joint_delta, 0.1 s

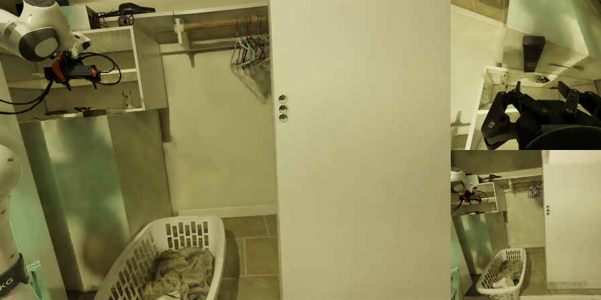R joints 29 -28 21 -133 42 154 -41, 470 -352 922, 70 -35 -62, 44 90 0, 87. Camera -591 -78 833, 70 -68 -22, -71 -70 -9

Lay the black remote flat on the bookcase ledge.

R484488508493473483532501
